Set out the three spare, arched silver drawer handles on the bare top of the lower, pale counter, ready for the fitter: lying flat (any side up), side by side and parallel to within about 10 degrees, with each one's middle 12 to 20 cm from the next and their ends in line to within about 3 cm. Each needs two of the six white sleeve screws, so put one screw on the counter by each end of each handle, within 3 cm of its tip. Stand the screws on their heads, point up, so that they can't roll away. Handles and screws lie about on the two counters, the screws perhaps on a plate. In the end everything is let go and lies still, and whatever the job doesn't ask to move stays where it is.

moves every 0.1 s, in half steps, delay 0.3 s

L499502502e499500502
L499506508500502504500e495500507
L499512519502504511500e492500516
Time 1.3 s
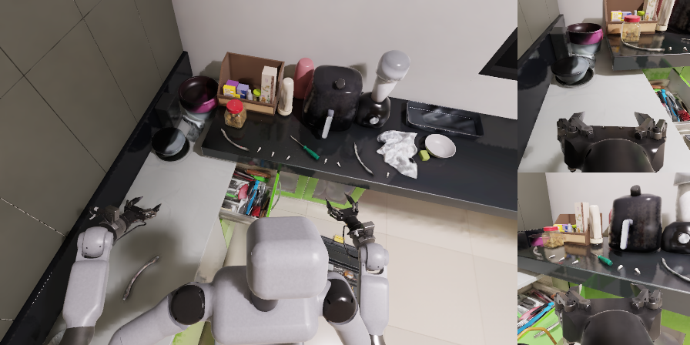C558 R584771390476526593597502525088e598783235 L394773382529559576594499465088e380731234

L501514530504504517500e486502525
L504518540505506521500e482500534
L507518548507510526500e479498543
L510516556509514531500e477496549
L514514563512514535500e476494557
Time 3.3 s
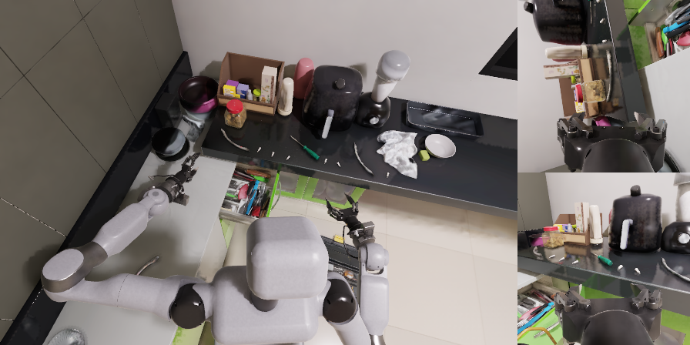C558 R584771390476526593597502525088e598783235 L444765429544534583464591482088e373700291

L519562417500556554500e551410529
L486566411494552554500e555412519
L455564407490548554500e558414512
L425556406486542552500e561418504
L402546406484536552500e563422497
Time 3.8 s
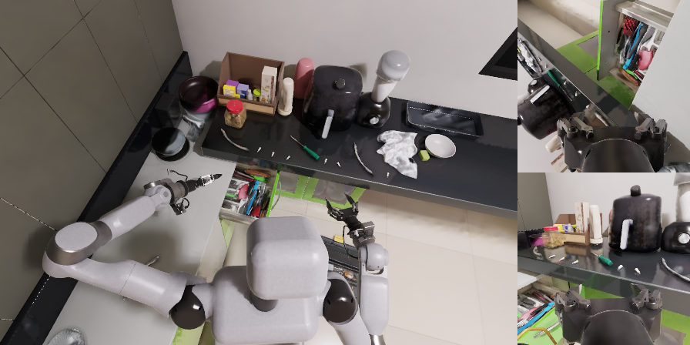C558 R584771390476526593597502525088e598783235 L456778409561557555425563518088e384677301

L384534407480528550500e564428491
L372518409478522550500e563434486
L364502413478518545500e560442483
L367488418480512541500e557448481
L371478424480506540500e555454481
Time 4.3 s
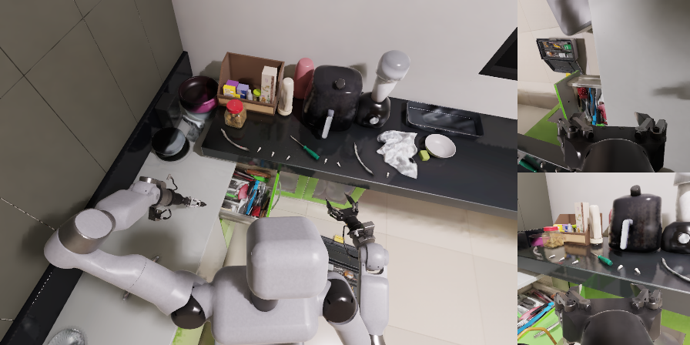C558 R584771390476526593597502525088e598783235 L432790383540588525412529539088e400659301

L384468429482504534500e550462481
L398464437485502528500e543468483
L413466447486498525500e536476484
L431470458490498520500e528482488
L450476470492498514500e521486489
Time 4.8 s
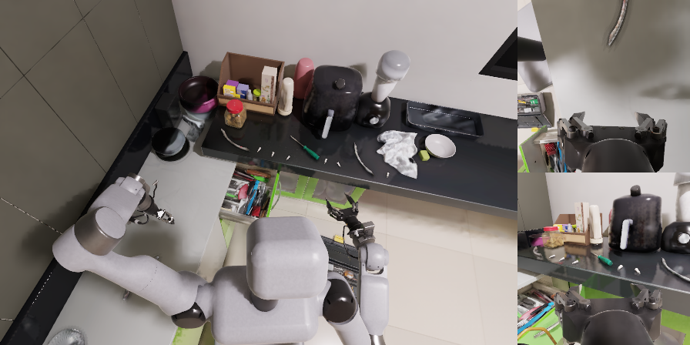C558 R584771390476526593597502525088e598783235 L401785363511599506410507543088e413648297

L471484480494498509500e513492494
L490492494e506496496
L496496499
hold
hold
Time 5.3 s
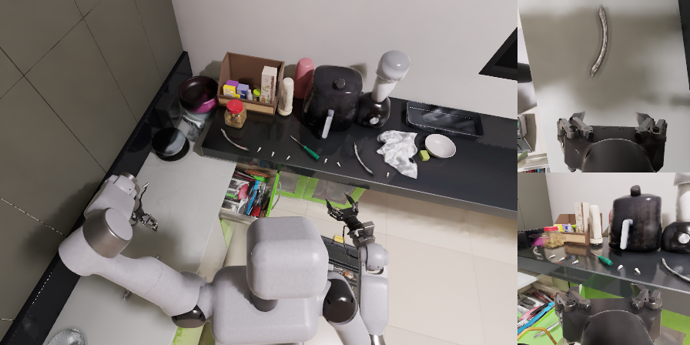C558 R584771390476526593597502525088e598783235 L390780356499600499409500541088e418644295

hold
L494514483494502504485
L490528466488504508485
L487550439479508511465e537500564
L482562424473512515472e546506585
L477572410467512517470
L481576407466512515484
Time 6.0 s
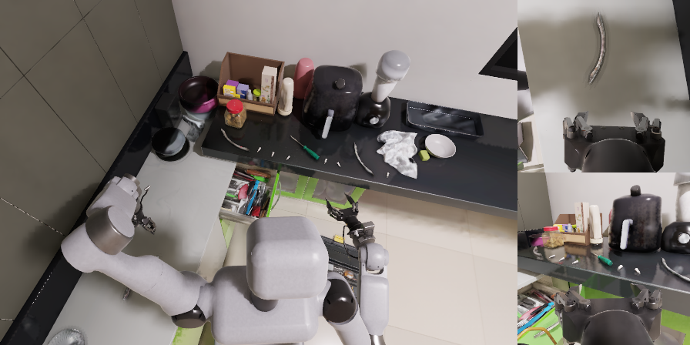C558 R584771390476526593597502525088e598783235 L388785350494600493411498545066e420645300

L486570415469510514491e522538592
L489560425472510512500e526542592
L490544443479508509500
L496532460485506505500
L499516480493502502500
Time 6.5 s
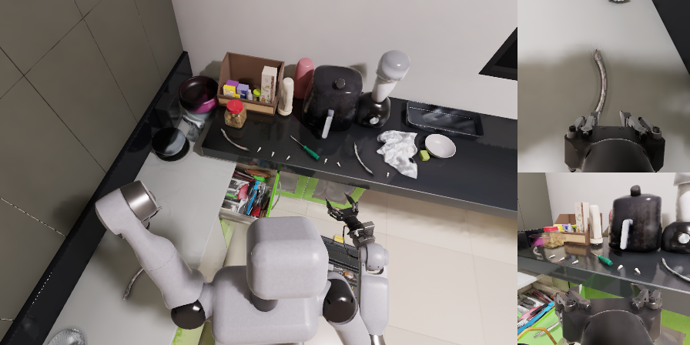C558 R584771390476526593597502525088e598783235 L382802329478592468416498554037e426651319

L503506493e510506513
Le510502508
hold
hold
hold
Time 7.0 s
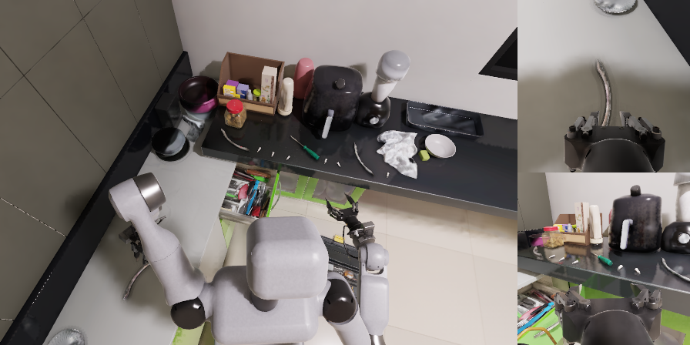C558 R584771390476526593597502525088e598783235 L381806324475590463417500556037e427655327

L493516484
L483530472500496500500
L477538459498494499500
L476542458498494499500
L482538469e482528523
L489532483e493524523
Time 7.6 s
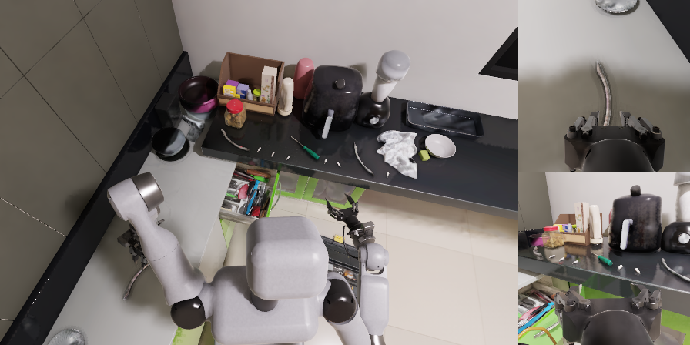C558 R584771390476526593597502525088e598783235 L379811320476590463416500554037e424658329

L492522493
L497516497
L500510500502500501463
L501504503502500501463
L504502501501500498476
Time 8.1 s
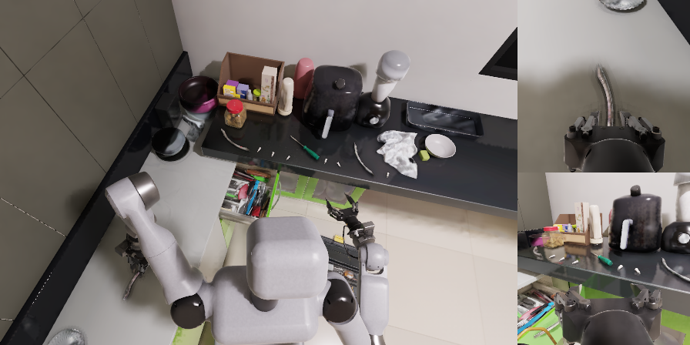C558 R584771390476526593597502525088e598783235 L376818315476589462415500553037e420663333

L502502501501500498491
L501500503500500500491
L501500503500500500491
hold
hold
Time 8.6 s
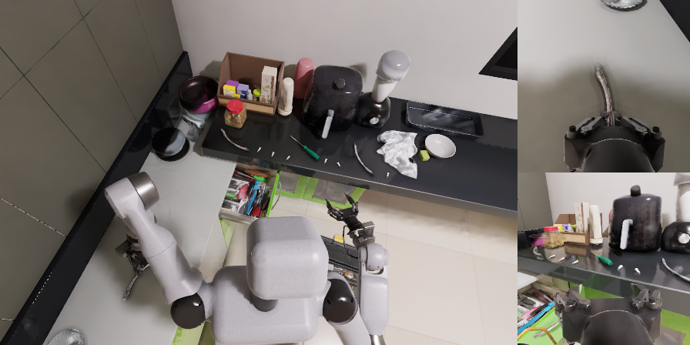C558 R584771390476526593597502525088e598783235 L376819315476589462415500553009e421663332

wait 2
L500474504501504498491
L503446508501506498491
L514422529503524499491
L532414549505540498491
L547424566506552496491
L553438572506560496491e535442421
L557458574504562495491e507458428
L562474578504560495491
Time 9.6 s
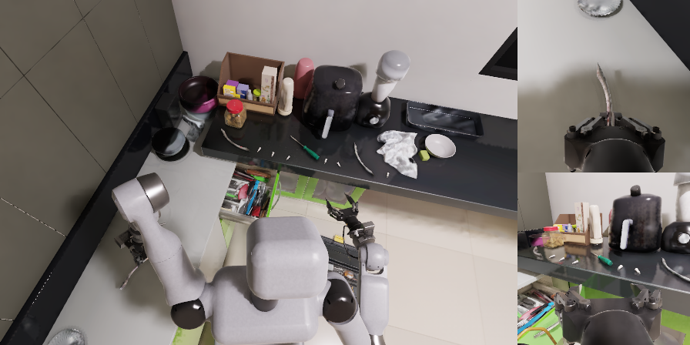C558 R584771390476526593597502525088e598783235 L382802325470591472433500574009e432651323

L560498577502560501491
L558516576500562504491e486506503
L560538571499564504491e464522527
L563552574500562504491
L546568552498550506491
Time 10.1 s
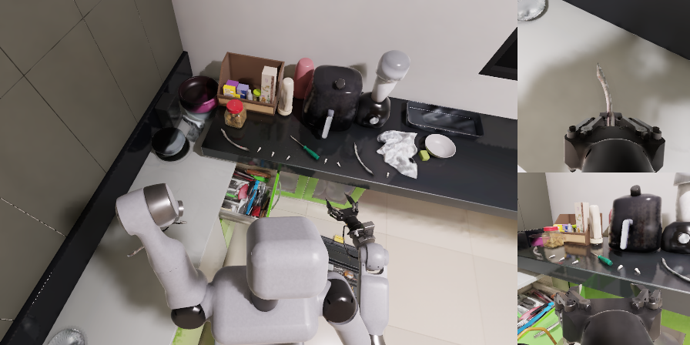C558 R584771390476526593597502525088e598783235 L395797346459591494484499599009e438645317

L534580535496538505491e475562580
L515568512496520505491e461558562
L508556501500508500491
L499536497
L498522495
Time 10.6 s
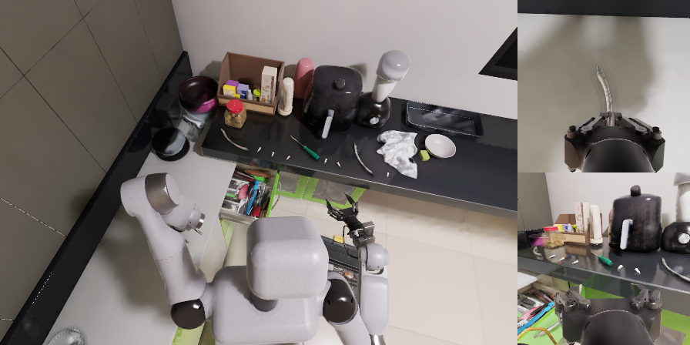C558 R584771390476526593597502525088e598783235 L406813359457590511524500597009e434655330

L498510499499500502519
L496502499499500502519
L496498500500500500516
L496498500500500500505
L496498500
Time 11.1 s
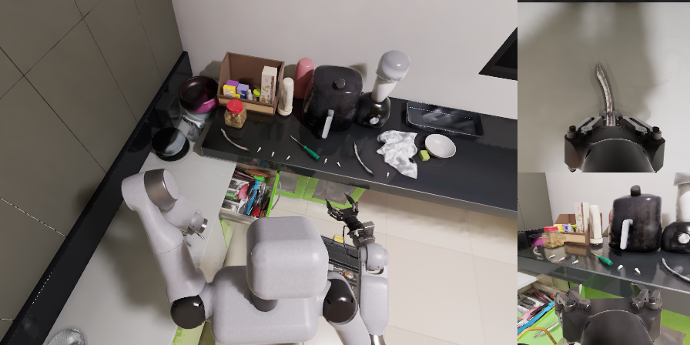C558 R584771390476526593597502525088e598783235 L407818359457590512526500597023e431661335

L496498499
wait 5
R518502515502500501500 L503476499500498500500
R533502530506498500500 L505450498501496498500
R557506552508498501493e557484535 L490430505508482486500
R575510566508498501493e571480549 L471422508512470475500
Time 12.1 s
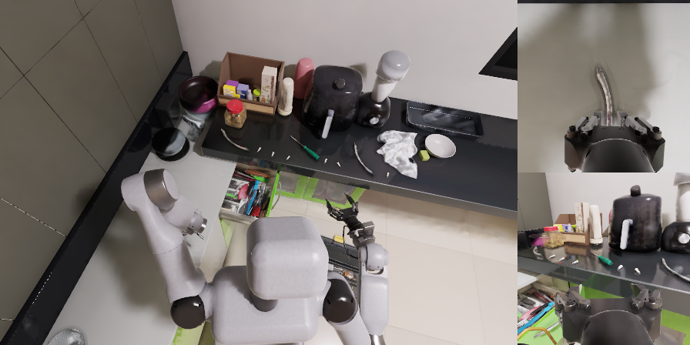C558 R585771391475526593597502525088e600783237 L406817358457590511525500597027e429658331

R586514577503498499464 L449432516516460470500
R587514585498496499468 L436446520518454466500e418484384
R589510584493494497464 L431454518516452465500e421500400
R595514580487494495480e591436587 L433454519514450465500
R604512569480494492489e596408583 L433454519511450466500
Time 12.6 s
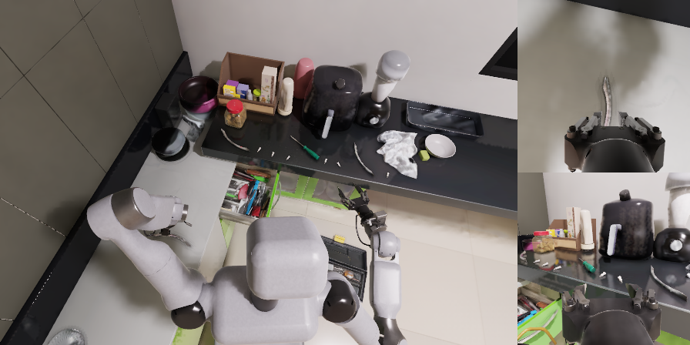C558 R600771406472521594596500528064e613779248 L401802359473596509502491600027e421648311

R610514558472492489500 L429454522509452467500
R609512540471494491500 L432456521504452467500
R604510526471496491500 L432458521503454469500
R577510513480496492500e541402544 L444466517503464475500
R557504509487498495500e527420530 L456474513502474484500
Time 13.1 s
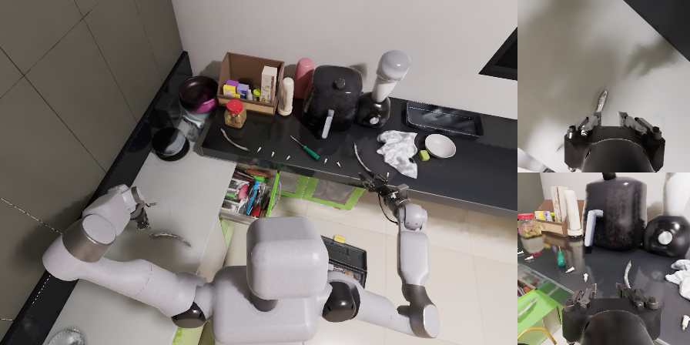C558 R625774424466540585593500537036e635759271 L385790362504599510451493587027e405652293

R527514502490500498500 L477486510503488493500
R513506501 L489496506
hold
hold
hold
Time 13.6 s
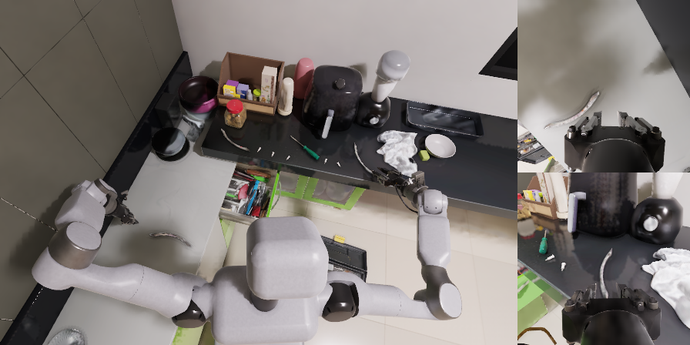C558 R637775426466551579592501539036e643742280 L377785365515598513435500576027e399656290

R490510520
R478522539
R468530548
R466532553
R470530549
R477528543
R488520525
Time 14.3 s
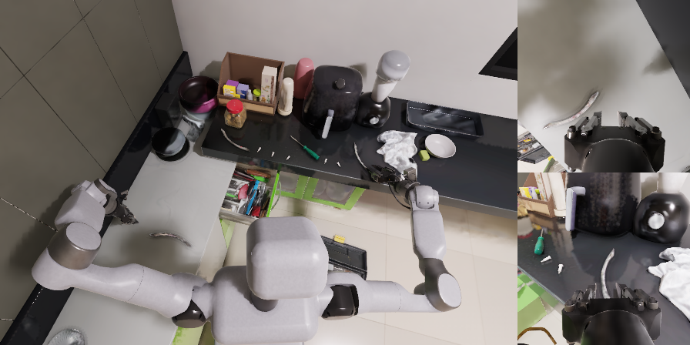C558 R632780434466552579592501539036e643741285 L377785365515598514435499576027e398656290

R495514513e498502510
R500508504501500498464e501494503
R502504501501500498464
R500502500500500500477
R500502500500500500491
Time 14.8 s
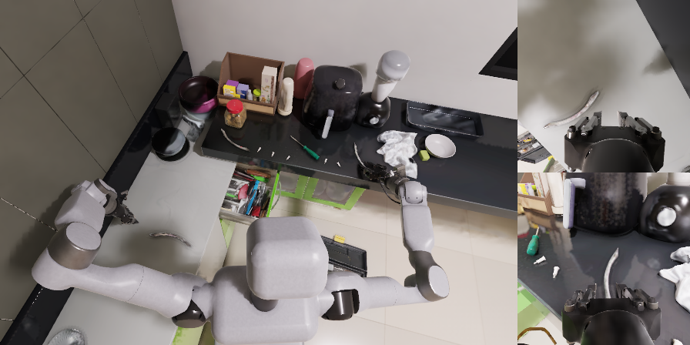C558 R628786441466551579592501539029e641747292 L377785365515598514435499576027e398656290

R500502500500500500491
R500502500500500500491
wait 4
R502474494500498500491
R504448489500496500491
R466438478504496500491
R422446468510496502491
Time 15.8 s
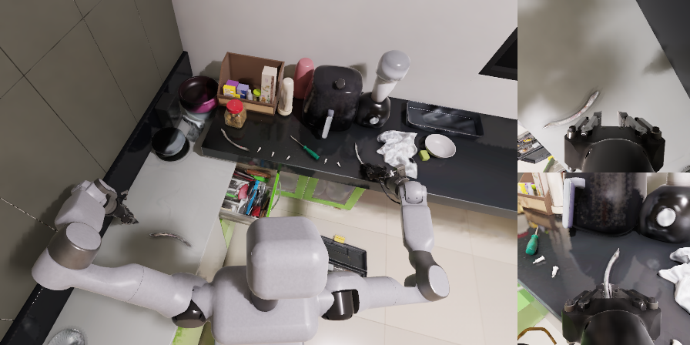C558 R628786441466551579592500539010e641746292 L377785365515598514435499576027e398656290

R379482459512494503491
R366508458513496501491
R357516455514494503491e491542451
R356508457515494506491
R358504462512492507491
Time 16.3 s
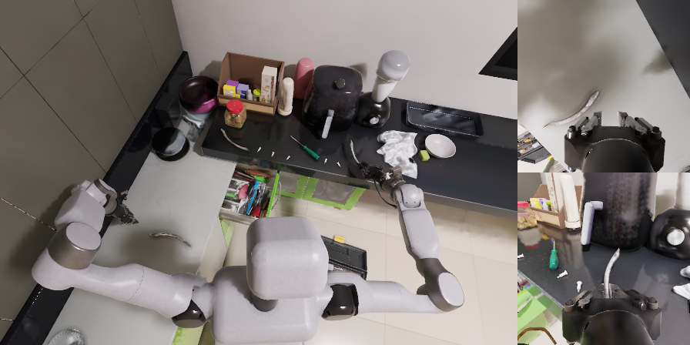C558 R611777434465544583592498540010e643739282 L377785365515598514435499576027e398656290

R356504463510490506491
R359504464507486505491
R357504465506482507491
R363502472503478508491e485542522
R363506472501476509491e479552531
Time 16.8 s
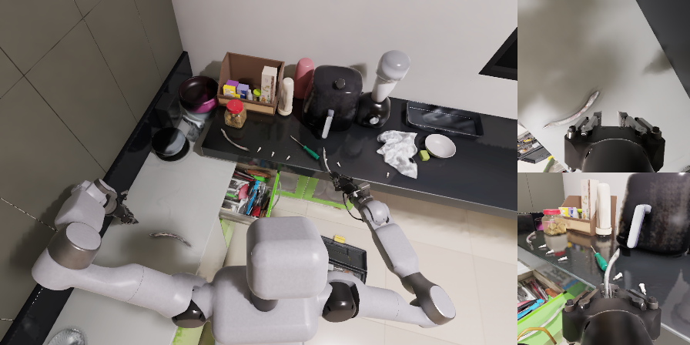C558 R577781424458535584589498545010e640750276 L377785365515598514435499576027e398656290

R365502477499474508491
R362506474497472507491
R365506477498470506491
R365508477496468505491
R372508480496470505491
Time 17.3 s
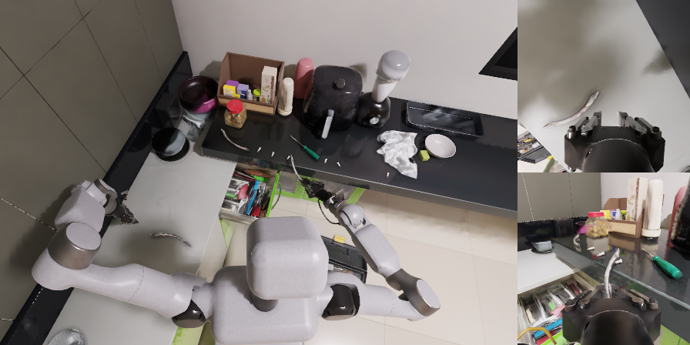C558 R543784417439532573578504563010e634762284 L377785365515598514435499576027e398656290

R372510480496470505491
R371512478494470504491
R373512478494468504491
R373514478495468502491
R376516482494470500491
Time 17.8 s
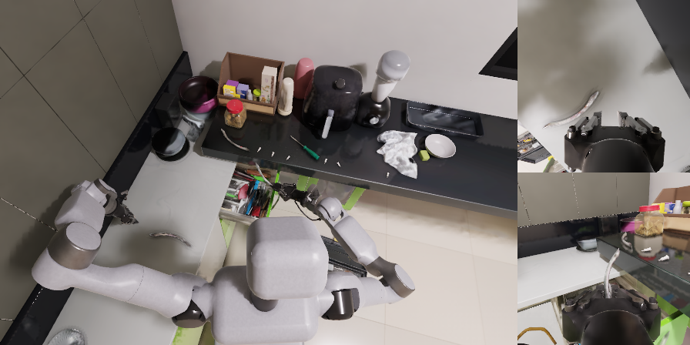C558 R508788410420532551557510582010e623774300 L377785365515598514435499576027e398656290

R374514476494472498491
R375516475497474497491
R375518468500478496491
R377518469500482494491e434500569
R378518465502484490491e433494568
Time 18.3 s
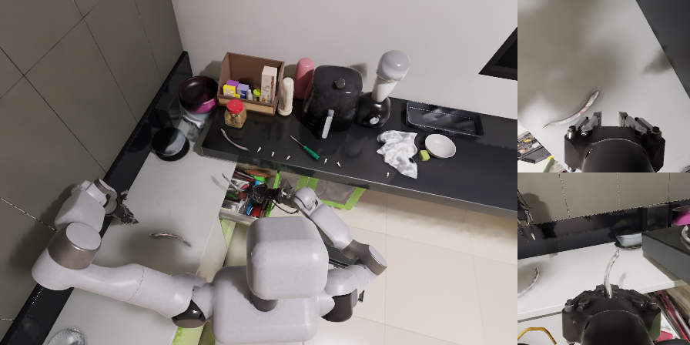C558 R475792402410534526532514593010e607781320 L377785365515598514435499576027e398656290

R378518465505486487491
R378518461508488486491
R379520459508490486491
R380520460508492486491
R381522458508492484491e412474554
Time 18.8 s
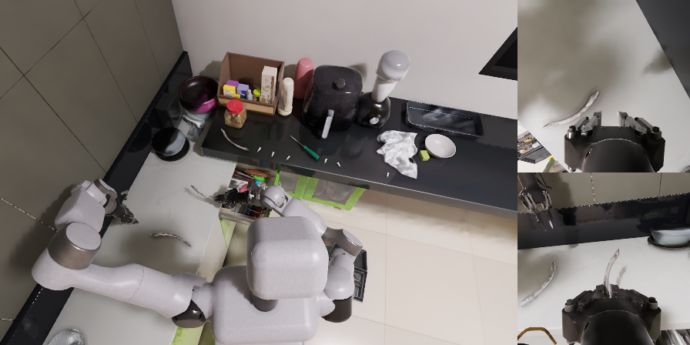C558 R443798393411542515521509597010e587782335 L377785365515598514435499576027e398656290

R409540469509492488491e439466547
R441558481507492492491
R478566496502496494491
R493550502500496500491
R502536505e509480516
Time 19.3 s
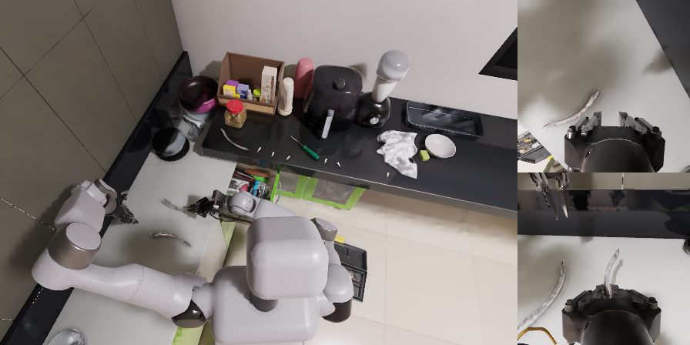C558 R417807383415551512514500599010e569779345 L377785365515598514435499576027e398656290

R504526501e511474521
R505508504503500499519
R503500503501500498519
R501498503500500500515
hold
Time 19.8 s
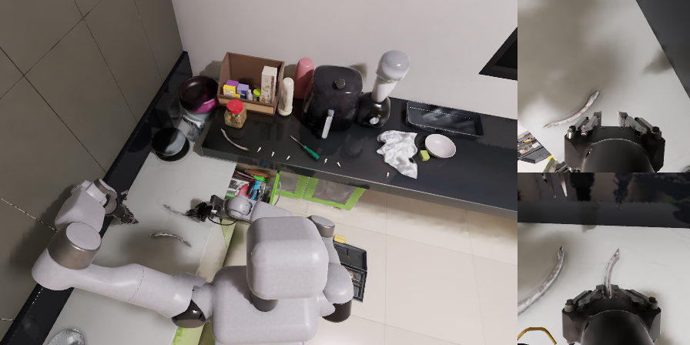C558 R416815383414551510512500599012e567777347 L377785365515598514435499576027e398656290

hold
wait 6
R506474500
R511448500500502500500
R525422529502506501500
R536416555502510501500e534448533
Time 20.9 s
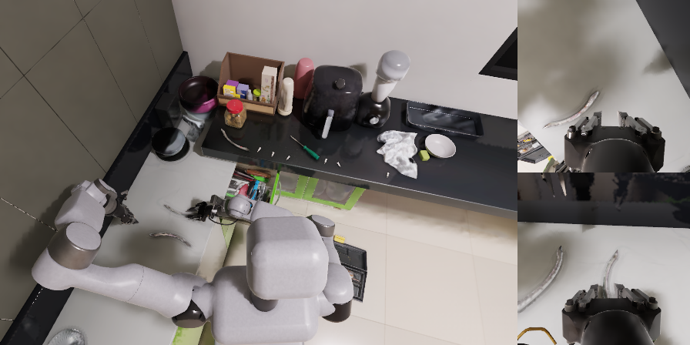C558 R417815383415551510512501599027e569775349 L377785365515598514435499576027e398656290

R550428592502514501500e538440534
R554446605504514501500
R562460610502518501500
R568460611502518501500
R573458604503518499507e538450517
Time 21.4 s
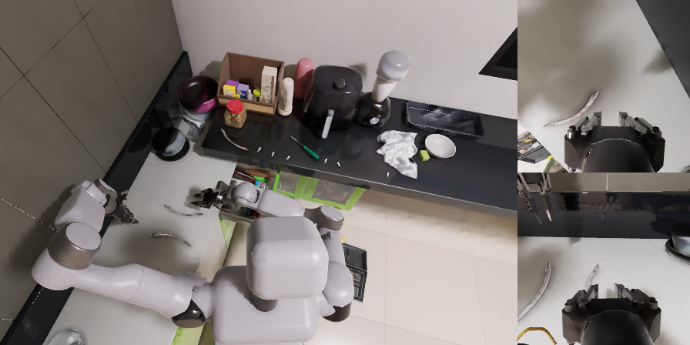C558 R427797399416551518521500598027e576766354 L377785365515598514435499576027e398656290

R578460603503520499507e541446516
R584462599503520499506
R588466594501520498500
R593466592501520498500
R594464588501518498500
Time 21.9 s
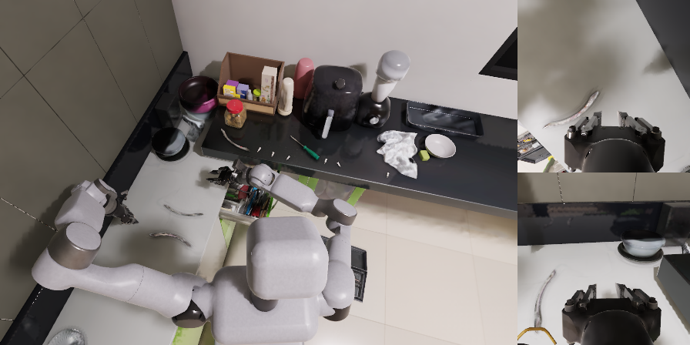C558 R444788423419550531535499594034e584757356 L377785365515598514435499576027e398656290

R600468584499520497500e540454501
R600466584498520499500e540450501
R595470576501518498500
R588476567498516499500
R564482546498512499500
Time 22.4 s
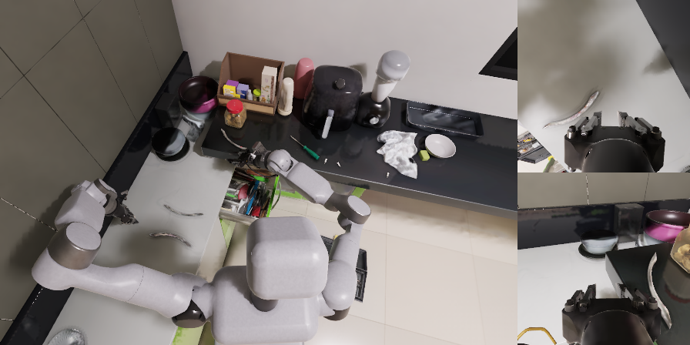C558 R468779446426552544551500586035e594749356 L377785365515598514435499576027e398656290

R546484535498508499500e516464502
R520494514e509470504
R512498509
hold
hold
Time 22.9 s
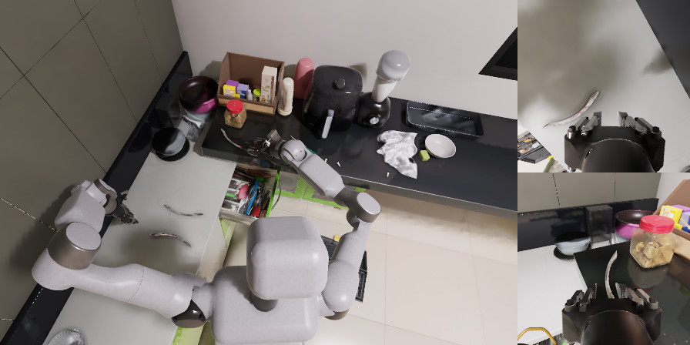C558 R485774459432553551560501580035e599742355 L377785365515598514435499576027e398656290

hold
R483514511
R469528520
R460540525500498500500
R462546530e452494524
R473544526498498499500e460492519
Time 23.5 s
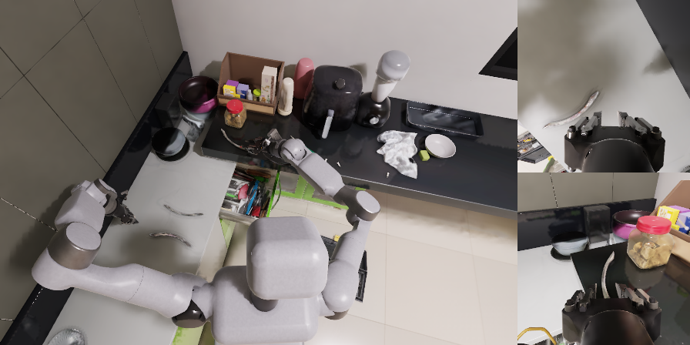C558 R483775460432552551560500580035e598741356 L377785365515598514435499576027e398656290

R483534521
R493522517
R493518506
R499512502500500500464
R500506500500500500464
